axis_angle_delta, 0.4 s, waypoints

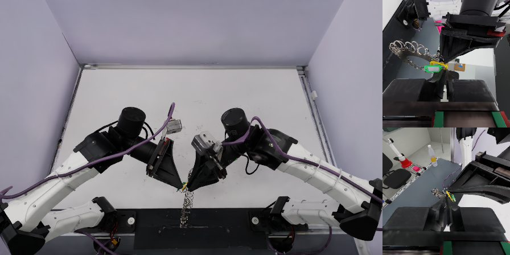R 32 7 324, -55 81 -20, 84 54 -10, 2. L 38 39 331, -36 -90 -25, -20 -19 96, 2. Camera -172 9 946, 52 0 -86, -1 -100 0

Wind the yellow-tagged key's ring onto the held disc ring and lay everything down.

right position: 1.4 1.2 0.8; rotation: 0.67 -0.75 -0.02 5.1; gripper: 0.0
left position: 0.4 -0.4 -1.0; rotation: 0.88 0.02 -0.47 2.2; gripper: 0.0
